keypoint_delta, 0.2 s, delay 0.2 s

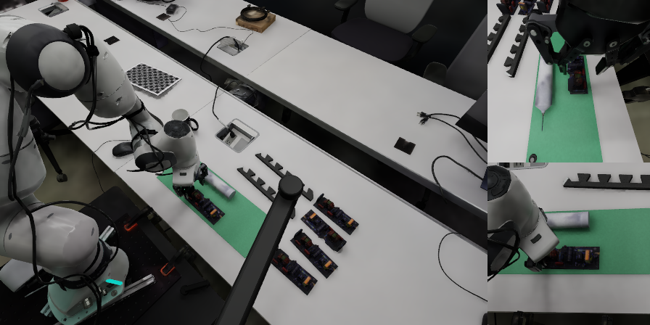R -187 898 496, 0 100 -1, -70 -1 -72, 71. Camera 977, 0 82 57, 100 0 0

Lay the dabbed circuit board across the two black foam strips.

R504524498496501498504501504
